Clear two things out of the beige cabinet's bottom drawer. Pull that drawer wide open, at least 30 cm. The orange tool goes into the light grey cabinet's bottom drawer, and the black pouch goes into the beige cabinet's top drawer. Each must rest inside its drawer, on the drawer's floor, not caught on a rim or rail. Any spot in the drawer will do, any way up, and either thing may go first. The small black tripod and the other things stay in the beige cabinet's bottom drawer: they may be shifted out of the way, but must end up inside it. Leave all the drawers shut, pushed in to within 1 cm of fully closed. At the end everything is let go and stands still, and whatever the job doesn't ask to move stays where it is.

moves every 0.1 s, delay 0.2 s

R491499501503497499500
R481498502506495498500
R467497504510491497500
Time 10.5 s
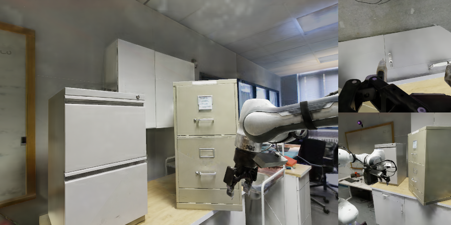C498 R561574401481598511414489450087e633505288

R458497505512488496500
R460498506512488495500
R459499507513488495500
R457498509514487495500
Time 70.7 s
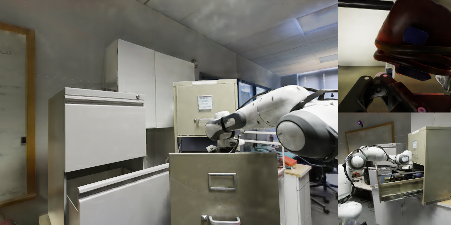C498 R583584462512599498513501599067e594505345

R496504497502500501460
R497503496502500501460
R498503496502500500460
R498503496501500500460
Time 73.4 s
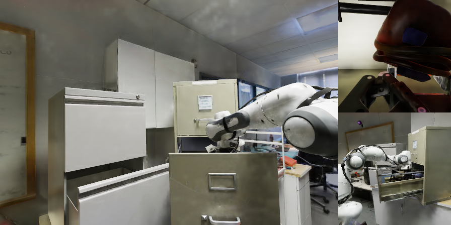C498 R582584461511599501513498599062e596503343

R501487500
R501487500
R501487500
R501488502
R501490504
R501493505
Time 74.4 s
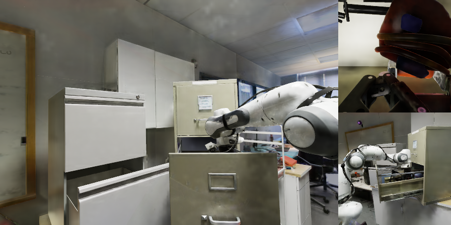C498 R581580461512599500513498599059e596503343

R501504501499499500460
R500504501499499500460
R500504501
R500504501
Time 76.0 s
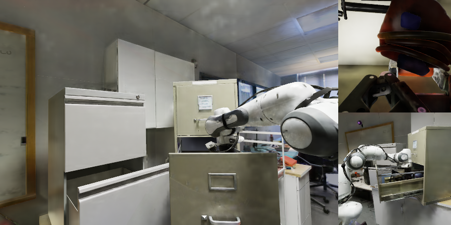C498 R582580461512599500512499599058e596504343

R498498499
R498498499
R498498499
R498498499
R498498499
R499498499
R499498499
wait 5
R500496500
R499494500
R499492500
R498490501
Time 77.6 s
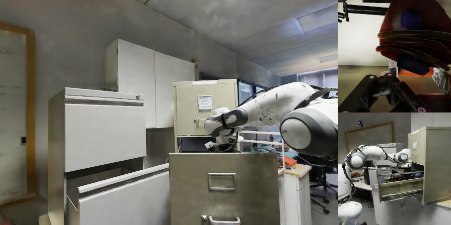C498 R581580461512599499512499599058e595504344

R499491502
R500492503
R501493504
R501494504
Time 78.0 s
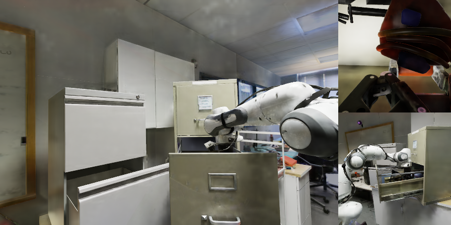C498 R580579460511599498512500599057e595504344

R501494503
R501496502
R501498501
hold
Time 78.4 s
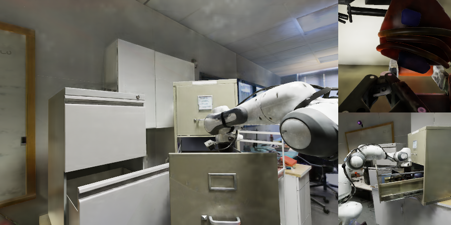C498 R580578461511599499512499599057e595504344

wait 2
R500498500
R500495500501500498490
R499490500501500497490
R499485500501500495490
R498478500503500493490
R497473500504499492490
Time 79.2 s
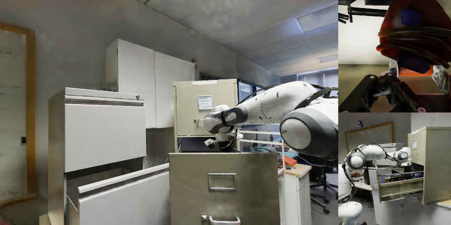C498 R580576461511599499513499599057e595504344

R496467500505498491490
R496463498506498491490
R497459498507497491490
R497456497508497492490
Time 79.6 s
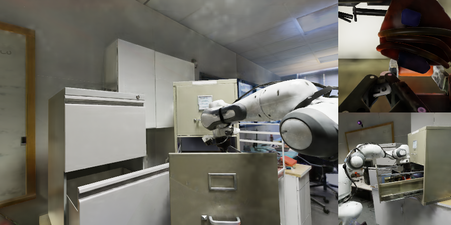C498 R579568461518598502512495599057e595504343

R497453495510496494490
R497450494511495495490
R497448493512494497490
R496446492513493498490
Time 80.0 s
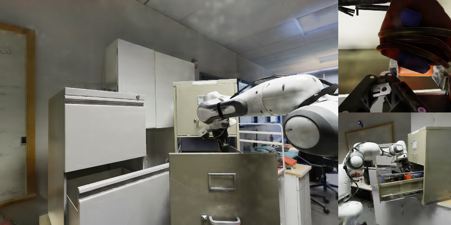C498 R578556462526596511509487599057e595503341

R496446492513492498490
R495447492514492498490
R493447492514492498490
R492448493514492498490
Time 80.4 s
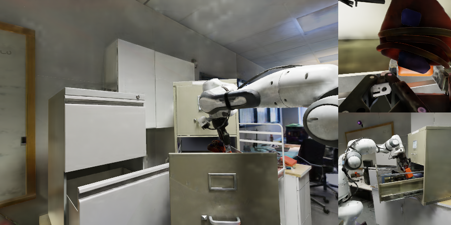C498 R578540461528593524503474597057e602500336

R492464495510493499490
R493480497507495499490
R494493500504496499490
R494499502503497498490
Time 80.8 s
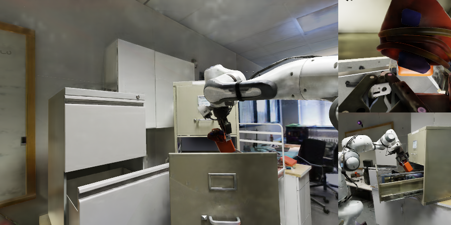C498 R577526459527590535499464593057e609499332

R493502502502497498490
R493502502502497498490
R493502502502497498490
R495501502502498499490
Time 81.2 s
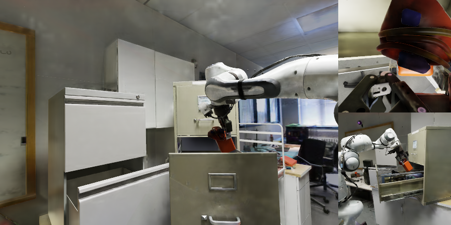C498 R577524458527589536498463593057e610499332

R497501503
R499500503
R500499503
hold
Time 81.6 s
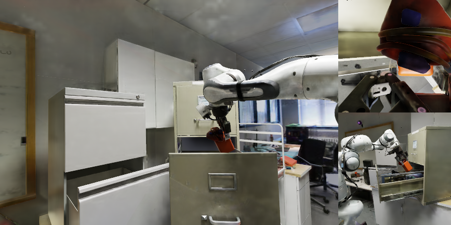C498 R576525458529588538496462592057e610499332

hold
hold
hold
hold
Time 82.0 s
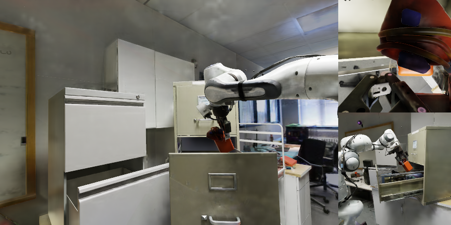C498 R576524459527588539495461592057e611498331

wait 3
R498500501500499500490e498500501
R491500502499498502490e493501503
R482500504497495503490e486502505
R469499505495492505490e476503509
R456495508494488506490e465505513
R445488513496484507490e454508516
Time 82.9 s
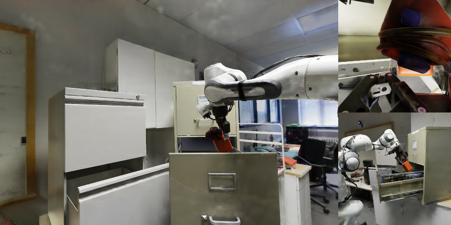C498 R572525458523590538494462592057e609499332

R434481515498481507490e446511518
R422474515500478507490e440514518
R411465510504474506490e435518516
R400458505508471505490e433521514
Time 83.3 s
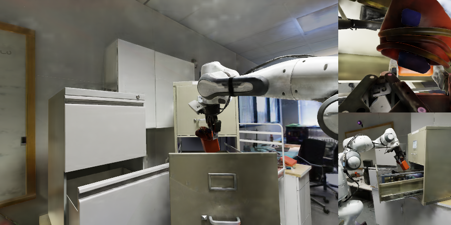C498 R557524460509593536484465592057e602500334

R391454498512469503490e433524512
R386453490515467502490e434527510
R383455481517466500490e438529508
R385460473518466498490e443530507
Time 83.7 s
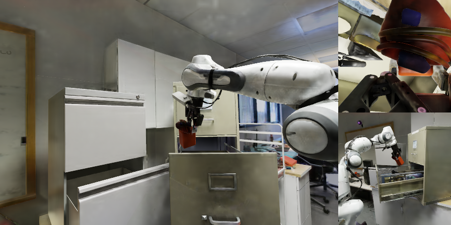C498 R523513459486590541460456581057e585505337

R390466467518467497490e449530507
R401474465517469496490e456529506
R416481467516473496490e464526506
R436487474513478496490e473521506
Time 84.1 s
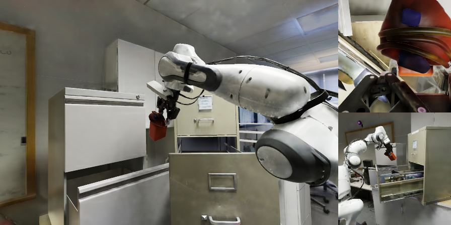C498 R491504449471584546439447559057e572510337

R459491485510485496490e482515507
R481493498507491498490e491510508
R496494507504496499490
R504494512502498500490
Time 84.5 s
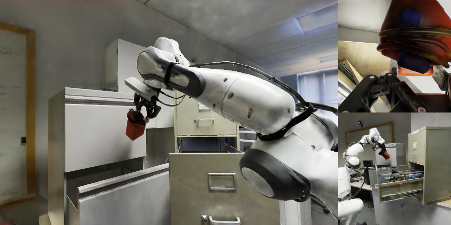C498 R469501438464580548427443538057e564516336

R505495511
R504496510
R504497509
R503498507
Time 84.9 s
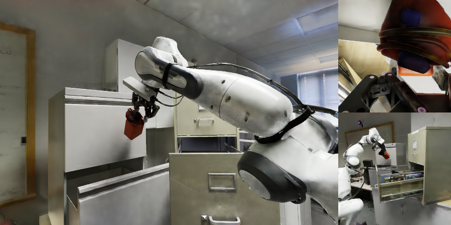C498 R469500439463579549426443535057e563517337

R503500504
hold
hold
R500500498
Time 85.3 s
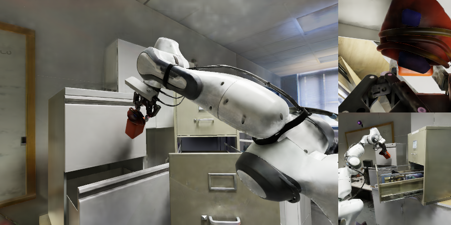C498 R469499441462578550426443534057e563517338

hold
hold
hold
hold
